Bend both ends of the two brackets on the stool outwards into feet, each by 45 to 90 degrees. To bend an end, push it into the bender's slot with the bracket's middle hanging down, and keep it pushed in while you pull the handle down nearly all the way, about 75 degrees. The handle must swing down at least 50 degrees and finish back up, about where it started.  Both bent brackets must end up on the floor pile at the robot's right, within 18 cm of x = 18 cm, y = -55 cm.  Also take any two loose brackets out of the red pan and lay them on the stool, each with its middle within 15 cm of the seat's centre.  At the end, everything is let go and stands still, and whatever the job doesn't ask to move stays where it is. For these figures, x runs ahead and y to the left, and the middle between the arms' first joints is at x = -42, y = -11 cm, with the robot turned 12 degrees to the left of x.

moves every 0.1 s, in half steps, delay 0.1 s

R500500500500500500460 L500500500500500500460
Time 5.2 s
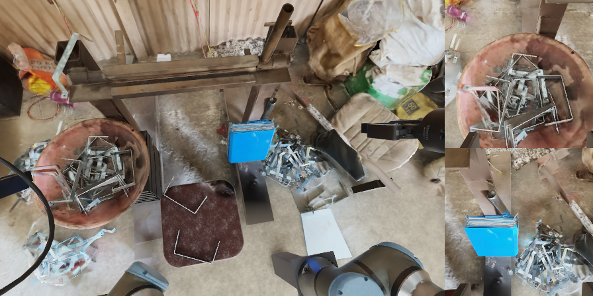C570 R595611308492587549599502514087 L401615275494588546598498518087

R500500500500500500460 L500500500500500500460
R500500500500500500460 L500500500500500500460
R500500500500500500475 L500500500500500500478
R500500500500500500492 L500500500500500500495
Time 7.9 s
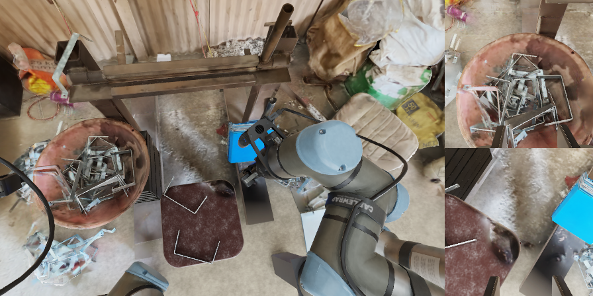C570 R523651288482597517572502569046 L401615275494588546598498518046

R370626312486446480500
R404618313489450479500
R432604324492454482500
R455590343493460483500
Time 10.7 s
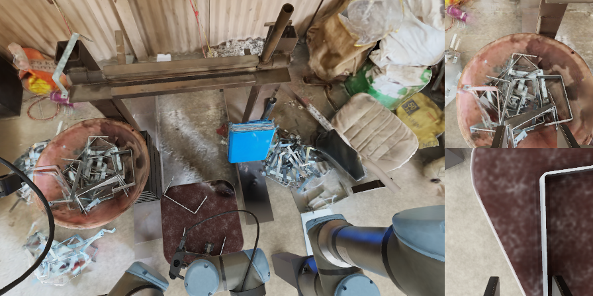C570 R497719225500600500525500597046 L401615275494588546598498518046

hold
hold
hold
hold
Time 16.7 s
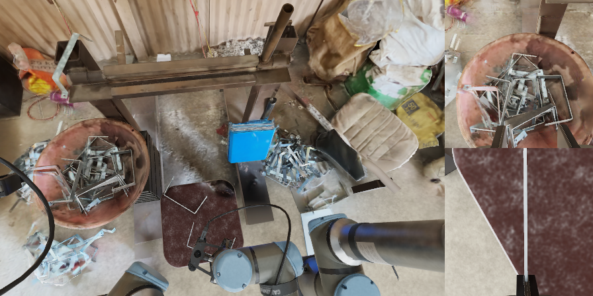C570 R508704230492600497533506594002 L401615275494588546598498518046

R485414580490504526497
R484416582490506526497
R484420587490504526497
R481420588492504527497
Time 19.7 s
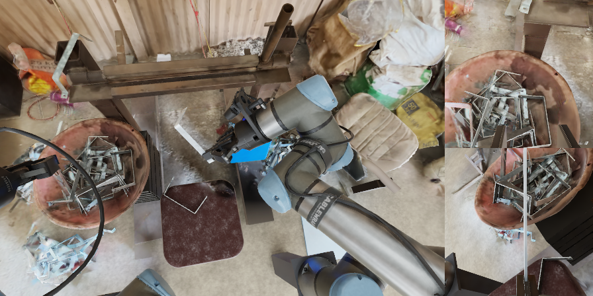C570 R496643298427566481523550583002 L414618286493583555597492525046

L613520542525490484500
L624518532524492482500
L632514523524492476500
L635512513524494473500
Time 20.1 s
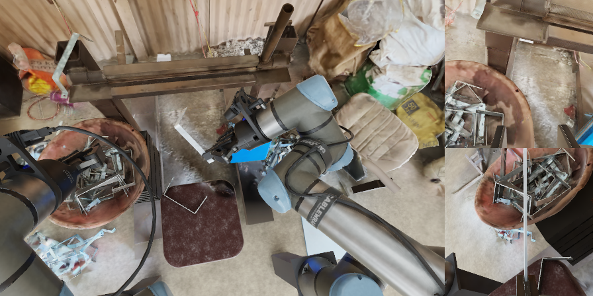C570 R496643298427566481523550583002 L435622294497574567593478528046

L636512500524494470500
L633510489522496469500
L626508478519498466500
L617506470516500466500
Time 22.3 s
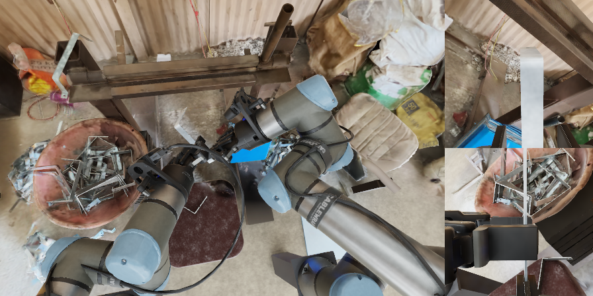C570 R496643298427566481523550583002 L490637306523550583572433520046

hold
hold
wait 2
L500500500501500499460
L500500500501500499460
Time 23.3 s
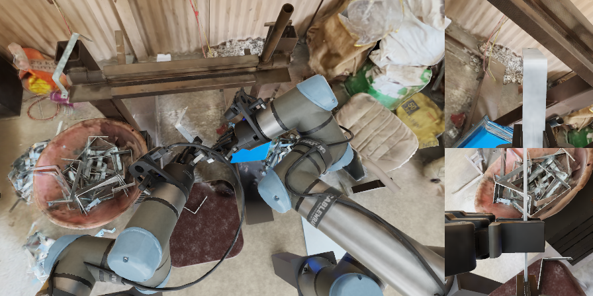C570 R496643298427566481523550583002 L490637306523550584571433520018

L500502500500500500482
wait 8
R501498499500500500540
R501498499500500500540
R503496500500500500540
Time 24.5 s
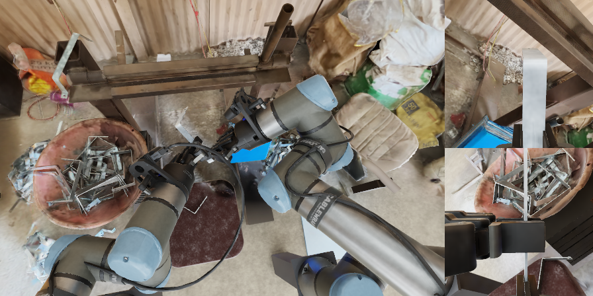C570 R496643298427566481523550583008 L490637306523550584571433520018

R504498501499500499537
R506494502500500500524
R510492504500500500511
R514488505
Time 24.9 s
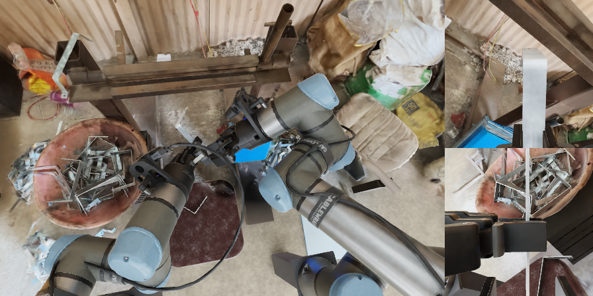C570 R496642298428566480523550583051 L490638306523550584571433520018

R519484506
R529472510503500500500
R539464510506498500500
R558446525514494499500
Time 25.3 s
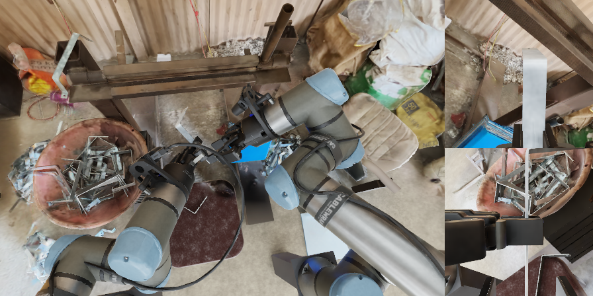C570 R500639299428566481523550584052 L490638306523550584571433520018

R570432536520492499500
R577420549523490499500
R574422552521490497500
R570422560521490497500
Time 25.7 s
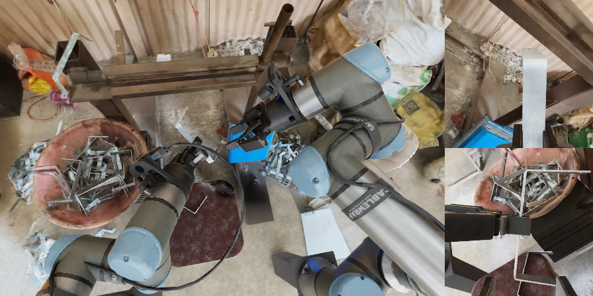C570 R512626305429569484519540590052 L490638306523550584571433520018

R569422561524490497500
R565424566524490497500
R562426566524490497500
R559426569521490497500
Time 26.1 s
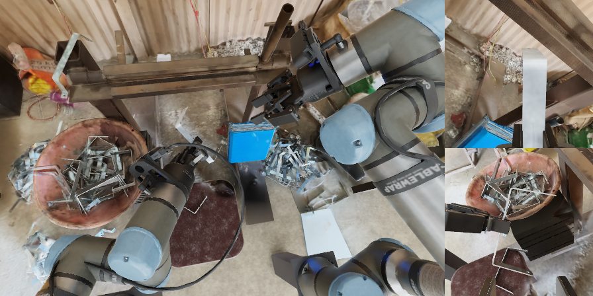C570 R525612317431572490513525596052 L490638306523550584571433520018

R557424572521490497500
R555426576521490497500
R553426576521490497500
R551428578521490497500
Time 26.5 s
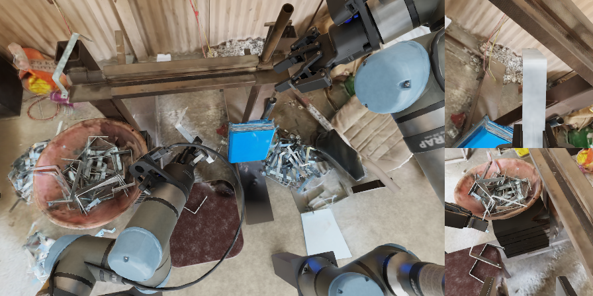C570 R535597330432573496506512599052 L490638306523550584571433520018

R547426579521490497500
R546428581523490499500
R546426581523490499500
R544432577521490497500
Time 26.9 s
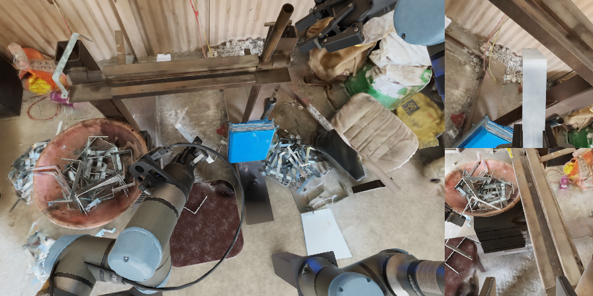C570 R543583344433574502500498600052 L490638306523550584571433520018

R543436573520492496500
R535450560515494498500
R528460549513494498500
R516480525506496500500
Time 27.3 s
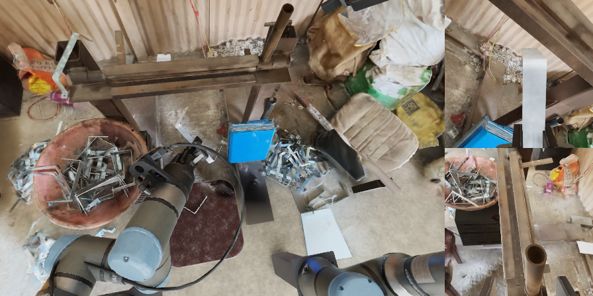C570 R550572356434575507494486599052 L490638306523550584571433520018

R506494511
R503504500
hold
hold
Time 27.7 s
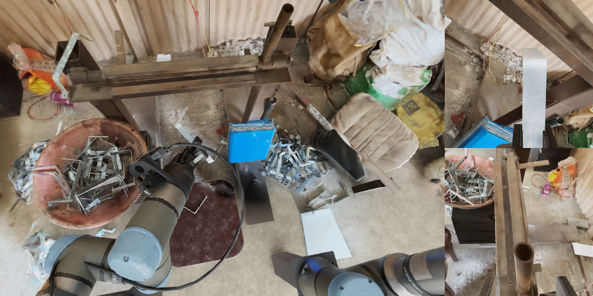C570 R551570358434574507493484598052 L490638306523550584571433520018

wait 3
R481522507
R436572515
R396618515497500497500
R403612504
R448560499
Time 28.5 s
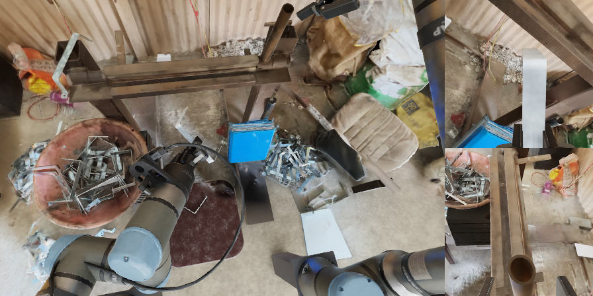C570 R539584361434575507493485599052 L490638306523550584571433520018

R486516498
hold
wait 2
L499500507502500504490
L497498524508500512490
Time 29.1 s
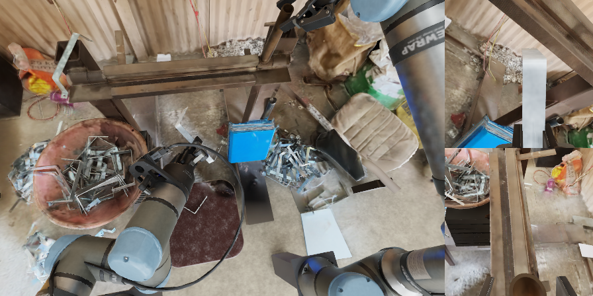C570 R535589360435575507493485599052 L490638306523550584572433520018

L496496550517500526490
L496494571526500540490
L499498582531500549490
L502504585533498553490
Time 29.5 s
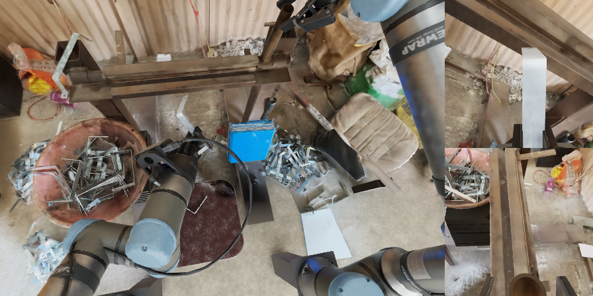C570 R535589360435575507493485599052 L489637316515542589583445512018

L506512578533494556490
L508522566533490556490
L510530549530488551490
L510538533525486544490
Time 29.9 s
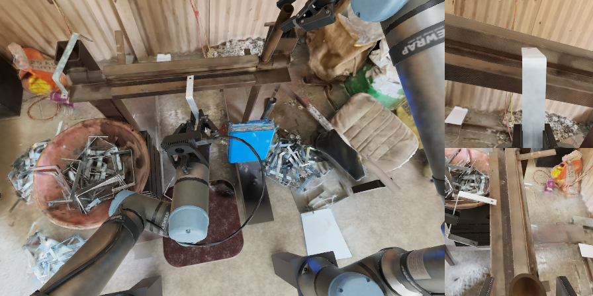C570 R535589360435575507493485599052 L490639329499525597597475507018

L509540516519486536490
L507538507514488529490
L504526501508492518490
L503512500503496508490
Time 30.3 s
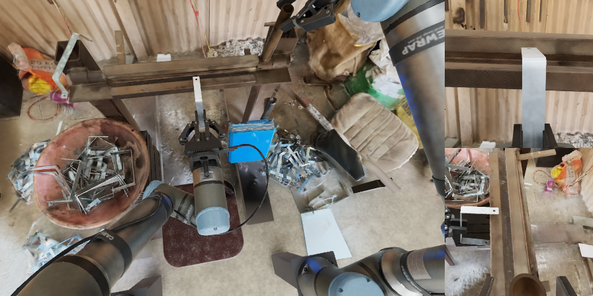C570 R535589360435575507493485599052 L492645332487511599599495513018

hold
hold
hold
hold
R500500500500500500479 L499506507
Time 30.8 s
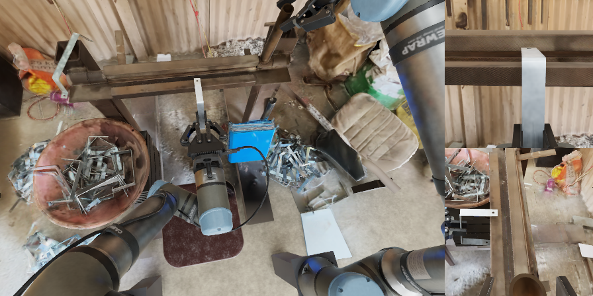C570 R535589360435575507493485599052 L492646332486510598599497515018

R500500500500500500479 L498512514
R500500500500500500479 L498514517
R500500500500500500495 L495512517
L495512517
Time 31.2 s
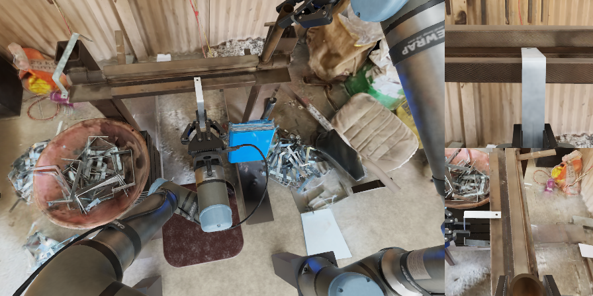C570 R535589360435575507493485599031 L492648334486510598599497515018

L495512517
L498508517
L497502519
L498500514
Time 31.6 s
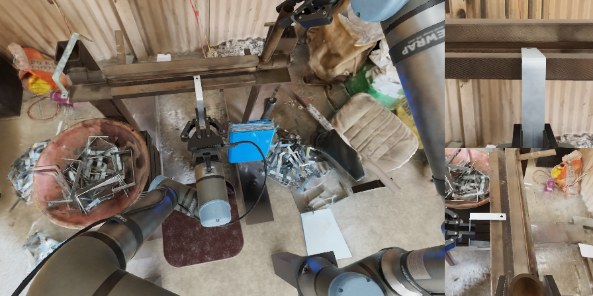C570 R535589360435575507493485599031 L491649337486510598599497515018

L497502516
L497502516
L497502516
L497502513503500500490
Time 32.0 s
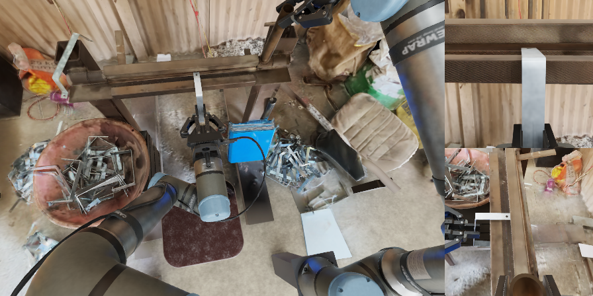C570 R535589360435575507493485599031 L491649340486510598599497515018

L497502513504500501490
L495502514506500502490
L498502514
L498502509
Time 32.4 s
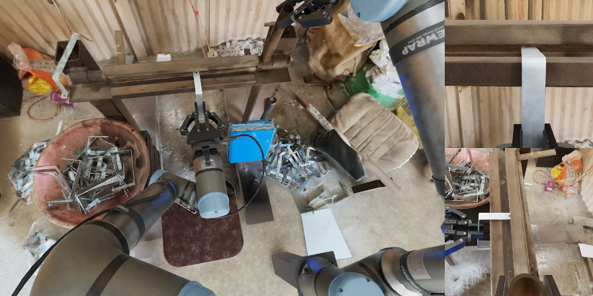C570 R535589360435575507493485599031 L490649342486507599599498514018

L498502509506500500490
L498502509507500501490
L498502511507500501490
L498500509504500501490
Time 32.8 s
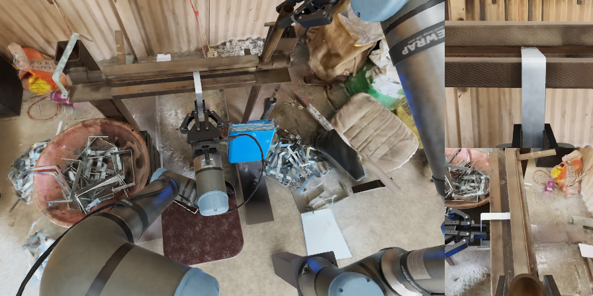C570 R535589360435575507493485599031 L490650344486504599599498514018

L498502509506500500490
L498502506
L499502504
L499500504501500501490
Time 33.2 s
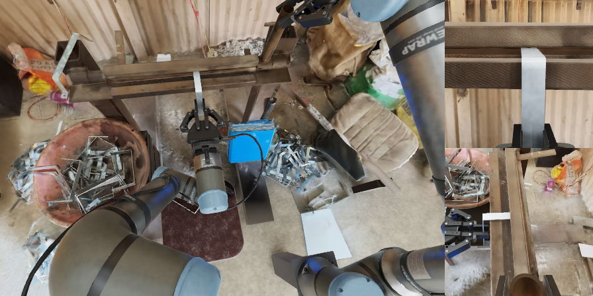C570 R535589360435575507493485599031 L490650345486501599599497514018

L498498506504500501490
L498498506
L498498506504500501490
L499498504
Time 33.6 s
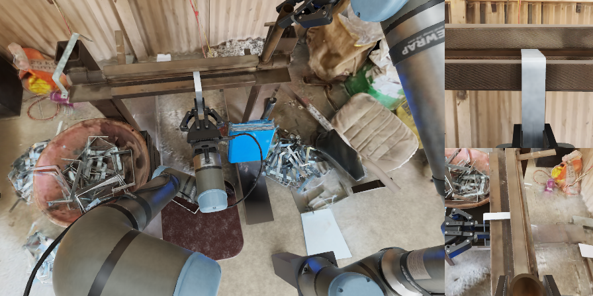C570 R535589360435575507493485599031 L490650346486499599599498514018

L499498504504498501490
L499496504
L499496504
L499494504
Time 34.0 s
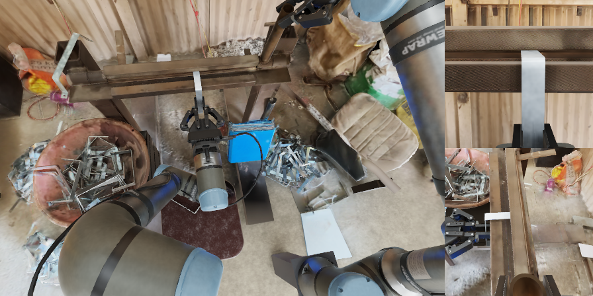C570 R535589360435575507493485599031 L490649346485497599599498515018

L498494506
L500500500
L500500500
hold
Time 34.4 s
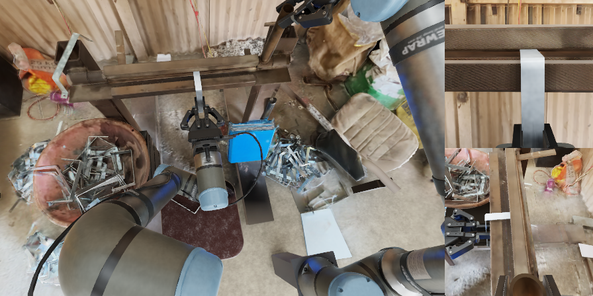C570 R535589360435575507493485599031 L490650347485498599599498515018

hold
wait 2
R500502494504500501500 L499500501500500503490
R502502489509500502500 L497500503499502504490
R503506479514500502500 L496502504502502504490
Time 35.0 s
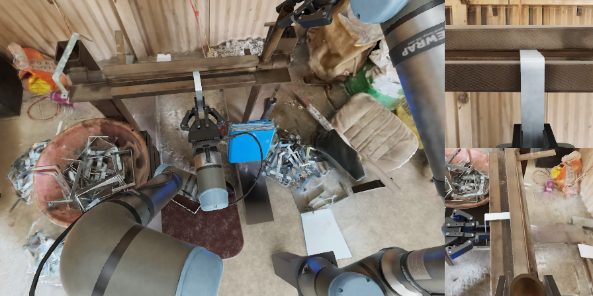C570 R535589360434575508493484598031 L490650347485497599599499515018

R505506473517500502500 L498502506506500502490
R504508469519500503500 L499500504507500501490
R504508469520500504500 L498500506507500501490
R503506479513500503500
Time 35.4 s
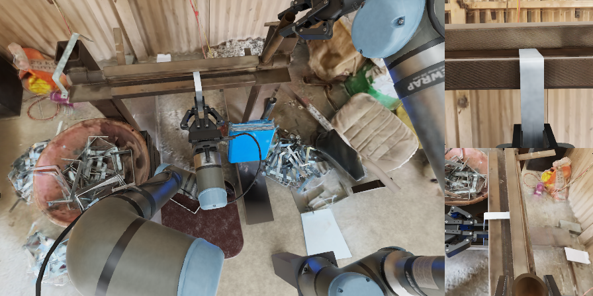C570 R536590356433572516493473596031 L490650347486494599599500514018

R503508479514500502500 L497500503
R503510479514500502500
R505514470520500502500
R505514470519500503500 L497500500
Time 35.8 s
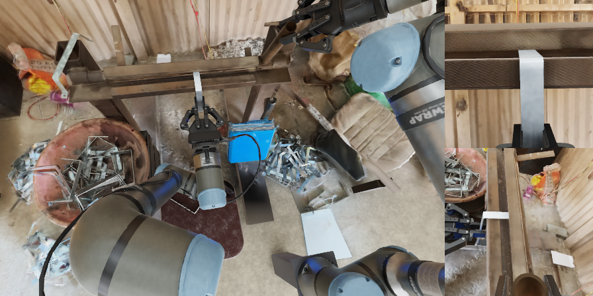C570 R537591352432569523494463593031 L490651348486493599599500514018

R503510479513500503500 L497498500499498499490
R502510480513500503500
R503512479514500502500
R504518471520500502500 L499498499497500500490
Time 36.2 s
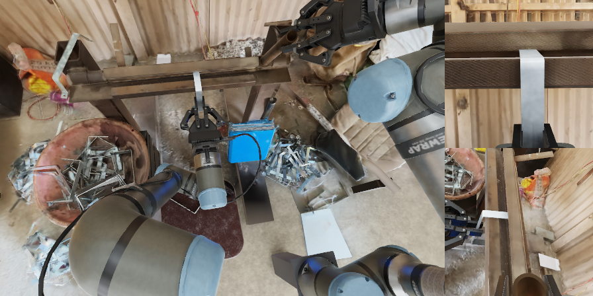C570 R537593348430565530495454588031 L490651348486494599599500514018

R502518470519500503500
R502514480511500502500
R502514480511500502500
R502516480514500502500
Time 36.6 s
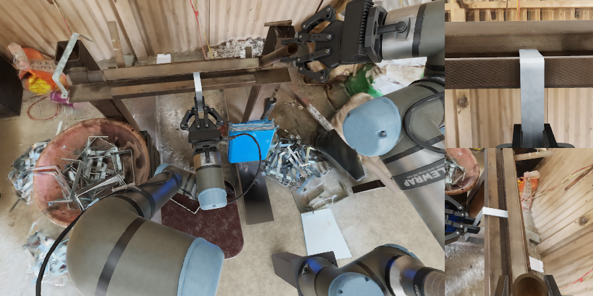C570 R538596344430560537496444583031 L490651347486495599599500514018

R503520476516498503500 L499498499
R503518479514498502500 L499498499499500499490
R502516480511498502500
R500514484510500501500
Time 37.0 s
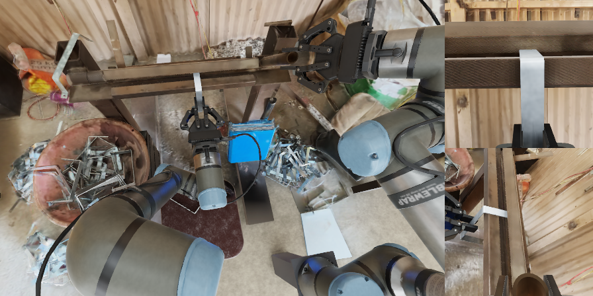C570 R539598341429555543497436577031 L490651347486495599599500514018

R501512487507500501500 L499498499497500500514
R501512487507500501500 L500498497497500500511
R499514486507500501500 L500498497496500499511
R501514487507500501500
